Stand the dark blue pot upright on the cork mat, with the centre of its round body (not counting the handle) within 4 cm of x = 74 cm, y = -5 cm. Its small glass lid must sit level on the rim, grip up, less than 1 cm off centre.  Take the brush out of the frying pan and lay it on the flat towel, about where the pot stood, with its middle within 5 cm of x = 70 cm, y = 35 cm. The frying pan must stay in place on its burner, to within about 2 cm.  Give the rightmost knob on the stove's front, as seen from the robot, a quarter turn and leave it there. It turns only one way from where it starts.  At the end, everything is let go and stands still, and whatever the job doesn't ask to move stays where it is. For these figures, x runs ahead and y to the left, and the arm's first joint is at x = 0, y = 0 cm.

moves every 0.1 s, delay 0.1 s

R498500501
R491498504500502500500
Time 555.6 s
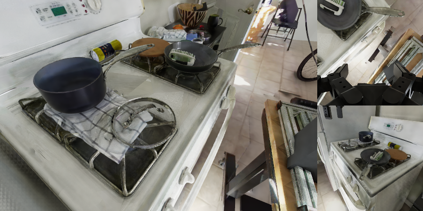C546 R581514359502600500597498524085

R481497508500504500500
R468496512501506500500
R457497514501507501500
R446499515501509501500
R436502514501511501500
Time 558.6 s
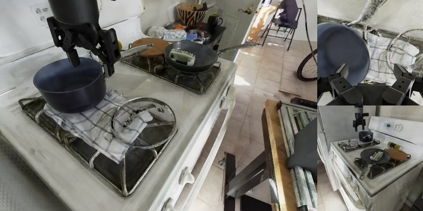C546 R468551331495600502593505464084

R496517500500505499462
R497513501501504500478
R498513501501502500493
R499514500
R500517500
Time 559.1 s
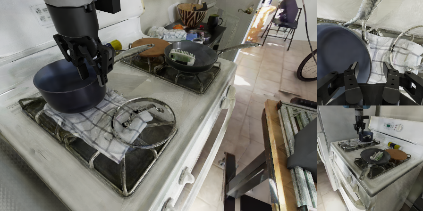C546 R467557331496600503591505459047

R500516500
R500512500
R500510500
R501506500500500500460
R501503500500500500460
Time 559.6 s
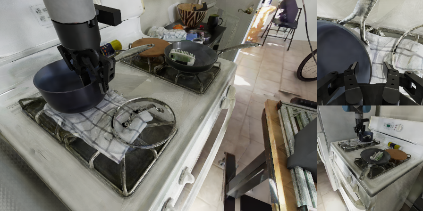C546 R467562331496600503591505459046

R501501500500500500460
R500500500500500500469
R500500500500500500484
R500500500500500500494
R500500500500500500495
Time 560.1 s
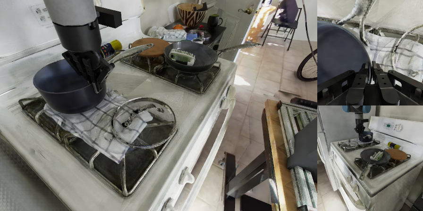C546 R467562331496600503591505459005

R500500500500500500495
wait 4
R500478500
R500456500
R500459500
R499479501
R499495501
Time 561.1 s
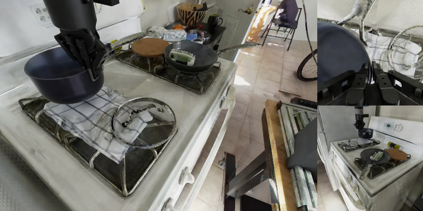C546 R467552330497600502591504459006

R498495501
R498495501
R498495501
R499496501
R499497500
R499497500
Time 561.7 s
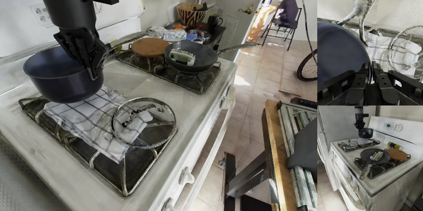C546 R467552331496600503591505459006

hold
hold
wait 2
R501500504
R504500516499498500494
R508501533499496500494
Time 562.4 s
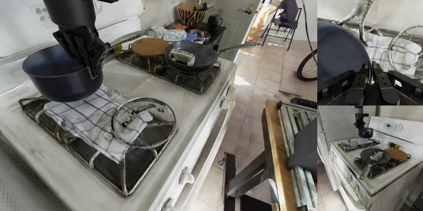C546 R467551332496600503591505459006

R514502551499493499494
R521503565500492499494
R527504576500490499494
R534504584500490500494
R540505589499488500494
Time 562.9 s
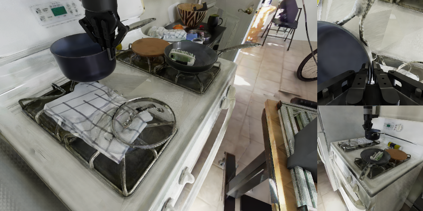C546 R475552361496600502596504472006

R547504590499488500494
R553505589499487500494
R557504585500488500494
R559505580500488501494
R559504572500489501494
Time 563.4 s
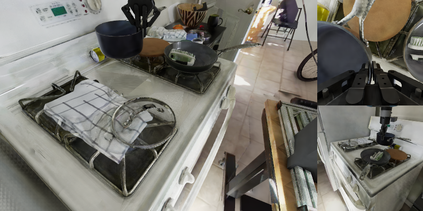C546 R497553401496600501599504490006

R557505563499489501494
R552504553500491500494
R545504542500492500494
R535503530500495500494
R522503518499496500494
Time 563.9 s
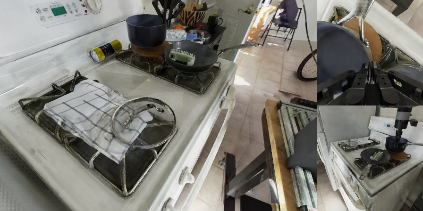C546 R518554426495600500600505504006

R510502508
R503502501
R501502499
R501502499
R501502499
R501502499
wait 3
R500507500
R500513500500501501494
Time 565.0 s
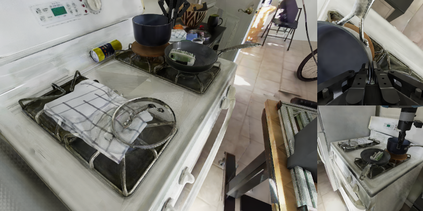C546 R520554428495600499600505506006

R500516500
R500513500
R500510500
R500506500500500500524
R500504500500500500524
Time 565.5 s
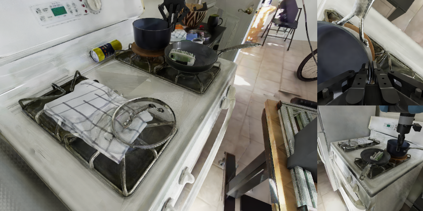C546 R520559427494600499600506505006

R500503500500500500524
R500503500500500499514
R500503500
hold
hold
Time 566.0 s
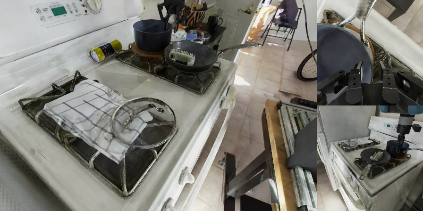C546 R520559428494600500600506505030

hold
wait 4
R500484500500500500540
R500468500500500500540
R500454500500500501540
R500453500500500501540
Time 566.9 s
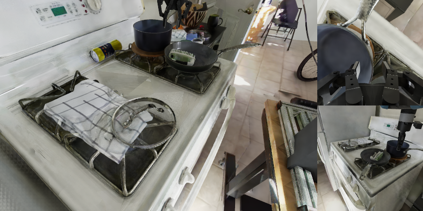C546 R520552427495600499600505505055

R500468500501500501530
R500484501501500500518
R500496501501500500506
R500496501
R500497500
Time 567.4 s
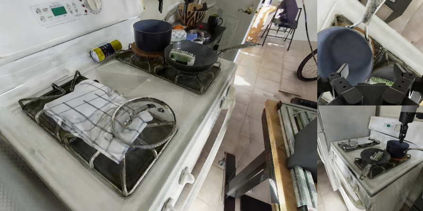C546 R520544428494600499600506505085

R500497500
R500498500
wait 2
R500499499500499500500
R501501496500495500500
R502504491500490500500
R503508486501484499500
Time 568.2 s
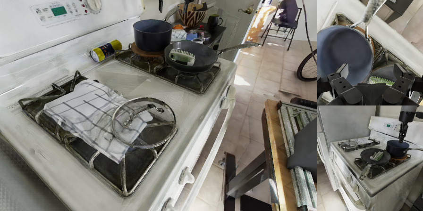C546 R521544426494600499599506510085

R504510481501479499500
R505512477501475499500
R507513474501472499500
R507515471501470499500
R509516470501468499500
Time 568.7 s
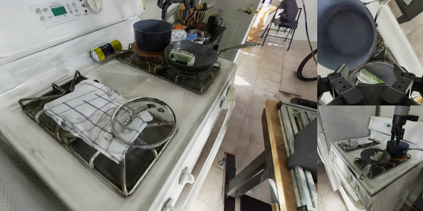C546 R523549417496600499588504547085

R509516469501467499500
R511516468501466498500
R511516468501466498500
R512516469501468499500
R511515471501470499500
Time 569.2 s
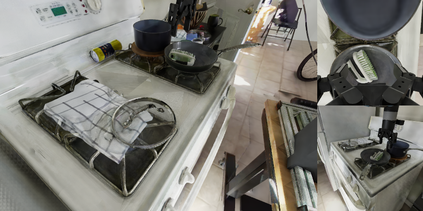C546 R529556403499600499553501585085

R511513473501473499500
R510512477500476499500
R509510481500480499500
R506508486500485499500
R504505490500491499500
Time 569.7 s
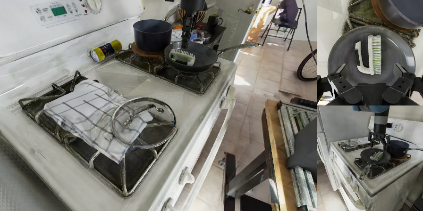C546 R533561393500600500520500598085

R502503495500496500500
R501501498
hold
hold
hold
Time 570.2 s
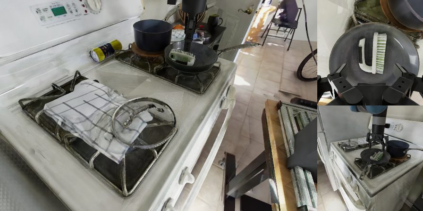C546 R534561392500600500517500599085

R498507500
R496512501500502500500
R494516501
R494517501500503500500
R494517501
R496518501
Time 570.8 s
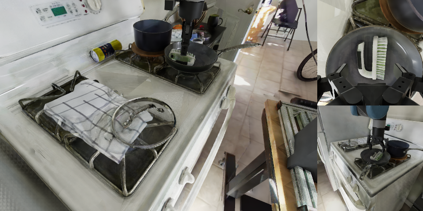C546 R531567393500600500520500598085

R498518500
R499519500
R500520499
R500520499
R500515499
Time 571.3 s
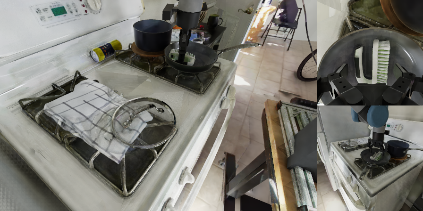C546 R530574393500600501519500598085

R500511499
R500509499
R500508499
R500506499
R501504499499501499460
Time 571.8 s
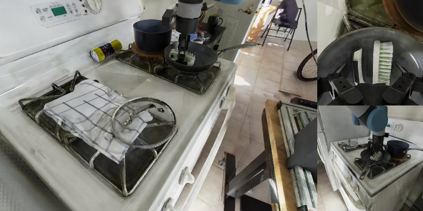C546 R530576393500600500519500598085

R501504499499501499460
R500503500500501500460
R500501500500500500460
R500500500500500500460
R500500500499500500460
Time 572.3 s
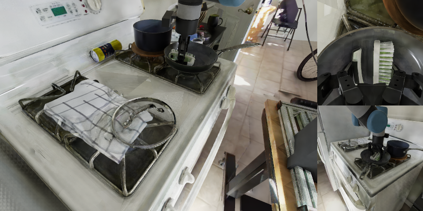C546 R530577393500600500520500598063

R500501500500500500460
hold
hold
hold
hold
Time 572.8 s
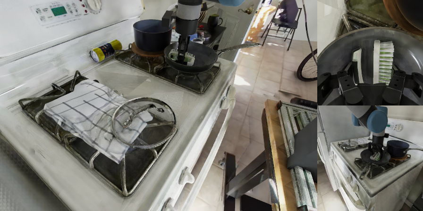C546 R530577393500600500520500598063

R501477500
R501454500
R500438500
R500441501
R500462501
R500482501
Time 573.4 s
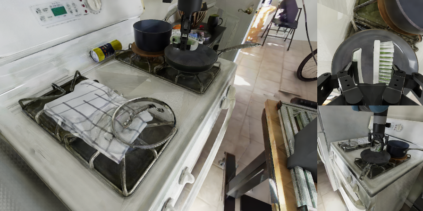C546 R530557393500600500520500598063

R500497501
R500497501
R500498501
R500498501
R500498501
R500498501
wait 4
R490500498
R465501492500497500490
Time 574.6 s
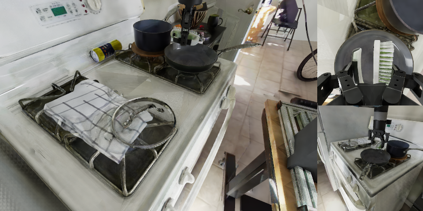C546 R530556393500600500520500598063

R429504479500494500490
R396509461500491500490
R376515439499491500490
R370522418499490499490
R417518439499493499490
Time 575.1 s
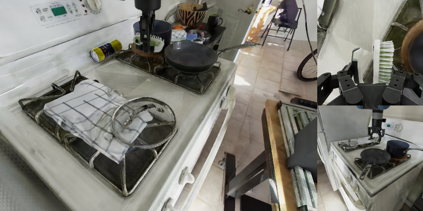C546 R487559373499600500509500600063

R426521431500493499490
R432522425500493500490
R420527406500492500490
R452521434500495499490
R480513467
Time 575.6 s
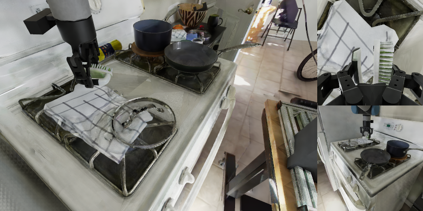C546 R456567339499600500499500600063

R496507490
R501505498
R501504498
R501504498
R500503499
R500503499
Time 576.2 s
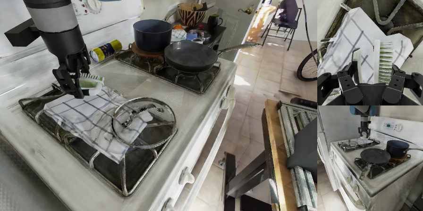C546 R455568337500600500498500600063

hold
hold
hold
R500506500
R500512500
R500517500
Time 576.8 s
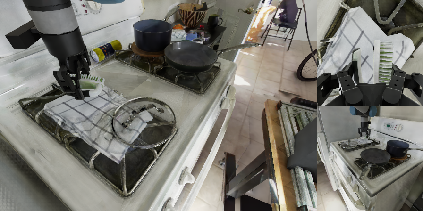C546 R455570336500600500498500600063

R500517500
R500517500
R500514500
R501510500
R501505500500499500522
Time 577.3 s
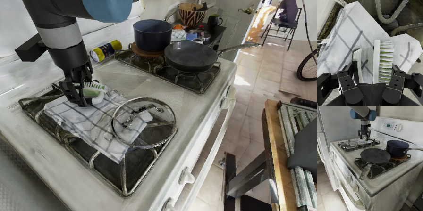C546 R455577337500600500498500600063

R501502500500499500522
R500501500500499500522
R500501500499500500516
hold
hold
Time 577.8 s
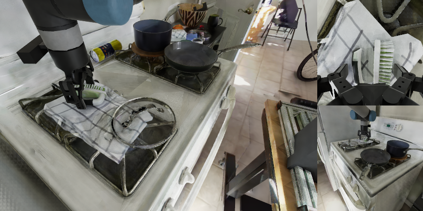C546 R455577336500600500497500600085

hold
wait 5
R500477501
R500455501
R500436501
R499434500
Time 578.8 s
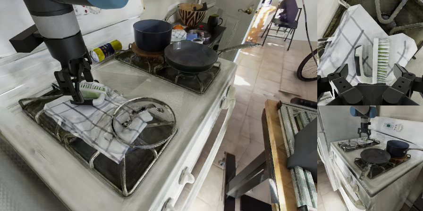C546 R456566337501600499497501600085

R499455500
R499477500
R500495500
R500495500
R500497500
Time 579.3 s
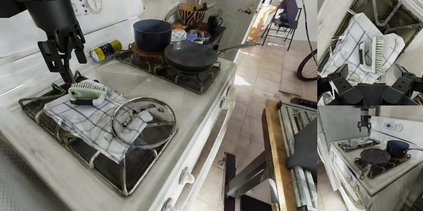C546 R455555337501600499497501600085

hold
hold
hold
R504500498501498500500
R515500492501494500500
R531500483500487500500
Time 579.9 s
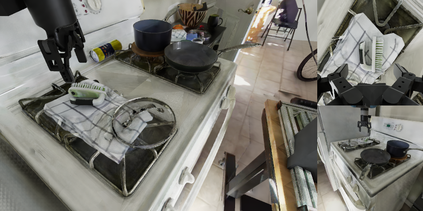C546 R457555336500600500495500600085

R548502474500481500500
R561503467500477500500
R570506464500475500500
R573508464500475500500
R569510468500477500500
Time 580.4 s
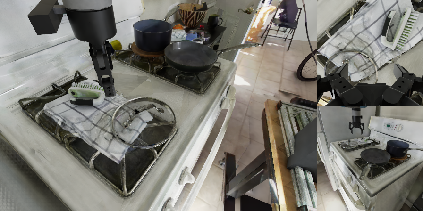C546 R484557324501600499462501593085

R557509473501482500500
R538506483500488500500
R517503491500494500500
R504501498
hold
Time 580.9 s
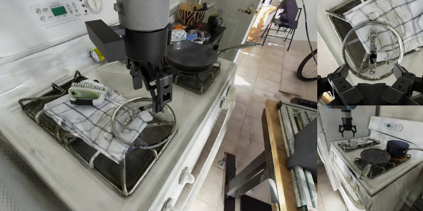C546 R501559317500600499447501585085

hold
hold
R497506500501502500477
R494512500501505500477
R493515500501506500477
R495516500500504500492
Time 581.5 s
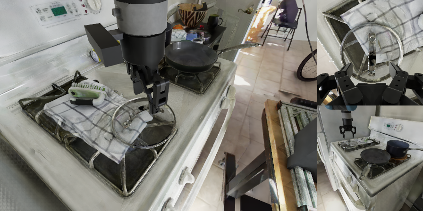C546 R499562317500600500450500587062

R497516500
R499517500
R500513500
R500510499
R500506499500500500460
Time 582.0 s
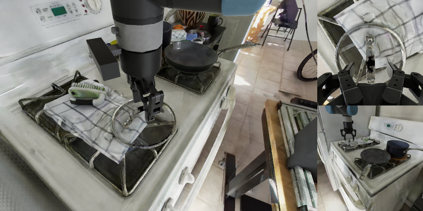C546 R498567317500600500451499587061

R501505499500500500460
R501503500500500499460
R501502500500500499460
R501502500500500499470
R501502499500500500481
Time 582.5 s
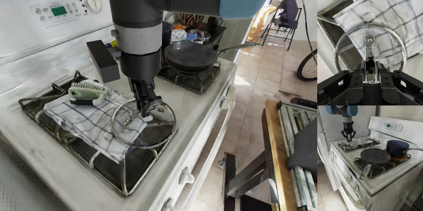C546 R498568317500600501451499587015

R501502499500500500485
R501502499500500500485
R501502499500500499485
hold
hold
